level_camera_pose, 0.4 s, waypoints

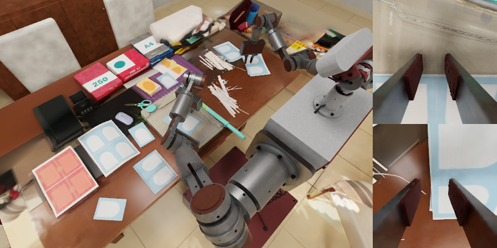R 449 989 1169, 2 100 -1, 99 -2 14, 33. L 27 990 738, 7 99 12, 82 1 -57, 26. Camera 1043, 0 84 54, 100 -1 0
R612747542502600499599498514033 L507747435507599512582501443026

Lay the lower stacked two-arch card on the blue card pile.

L507747433509599511582499443027
